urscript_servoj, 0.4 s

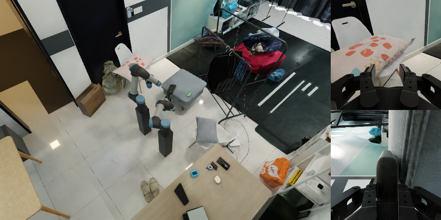R joints -142 17 43 -239 -101 90, 614 342 404, 89 45 0, 0 0 -100, 25. L joints -172 -75 130 -32 38 -189, 389 633 700, 46 85 -25, 85 -50 -17, 43. Camera -817 -1176 2728, 39 45 -80, 75 -66 0
servoj([-2.4772, 0.2904, 0.7479, -4.1768, -1.7625, 1.5713]) # right
rq_move(181) # right
servoj([-3.0086, -1.3079, 2.2679, -0.5521, 0.6640, -3.2939]) # left
rq_move(127) # left

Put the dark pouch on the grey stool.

servoj([-2.4772, 0.2980, 0.7395, -4.1758, -1.7625, 1.5713]) # right
rq_move(254) # right
